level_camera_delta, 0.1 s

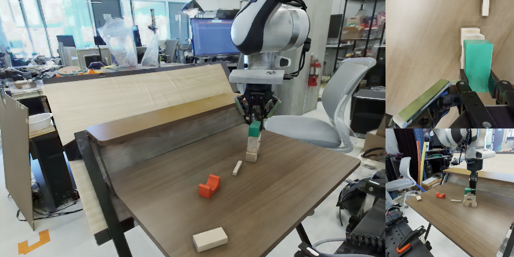R 188 265 685, 1 100 -1, -91 1 41, 30. Camera 369, -2 37 93, 100 4 0

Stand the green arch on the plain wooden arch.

R498499501501498501470
